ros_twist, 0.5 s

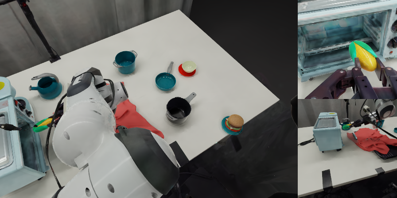R 714 100 147, 42 83 -36, 88 -48 -8, 29. Camera 209 11 871, 38 -34 -86, -66 -75 0

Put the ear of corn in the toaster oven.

twist: {linear: {x: -0.012, y: 0.024, z: 0.000}, angular: {x: 0.02, y: 0.00, z: 0.03}}
gripper: {position: 0.015}
